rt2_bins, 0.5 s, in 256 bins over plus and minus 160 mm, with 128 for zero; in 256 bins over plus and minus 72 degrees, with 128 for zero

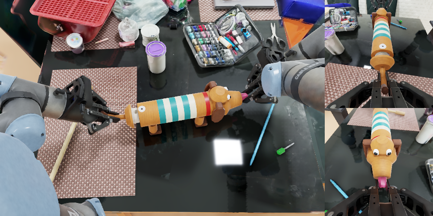R 461 -235 76, -10 57 -82, 98 19 0, 20. L 387 153 87, 14 -69 -71, -98 -19 0, 15. Camera 1 -7 854, 48 3 -88, 1 -100 -2

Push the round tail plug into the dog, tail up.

0 128 128 128 128 128 128 255 130 118 128 128 128 128 255
